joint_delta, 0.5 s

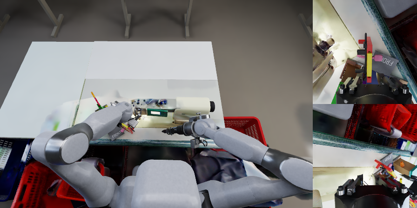R joints -85 -39 54 130 -19 29 -7, 346 -42 208, 17 62 -77, -31 77 55, 21. L joints 86 77 -45 -116 -52 9 43, 413 233 152, 14 23 -96, -86 51 0, 31. Camera 59 -20 1171, 43 3 -90, 2 -100 -2

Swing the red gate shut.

R500500500500500500500501 L535463485499538528496501
